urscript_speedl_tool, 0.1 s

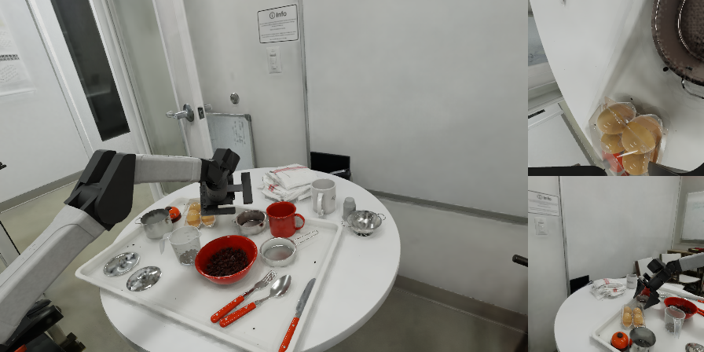R -247 454 807, -21 69 69, 3 71 -70, 73. Camera 560, -5 43 90, 99 12 0

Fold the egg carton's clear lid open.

speedl(in_tool([-0.019, -0.007, 0.009, -0.01, -0.02, -0.04]), a=5)
rq_move(4)
